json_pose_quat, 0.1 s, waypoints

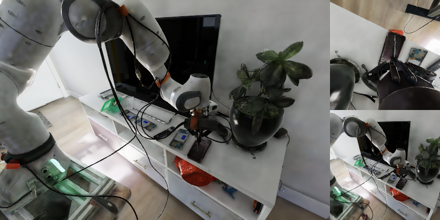R 475 -428 68, 0 -2 -100, -23 97 -2, 10. Camera -95 -589 631, 72 44 -54, 48 -87 -8
{"arm": {"position": [0.475, -0.428, 0.068], "rotation": [0.000, 0.114, -0.993, 0.011], "gripper": 0.010}}

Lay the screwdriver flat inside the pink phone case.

{"arm": {"position": [0.477, -0.432, 0.065], "rotation": [0.004, 0.123, -0.992, 0.001], "gripper": 0.000}}
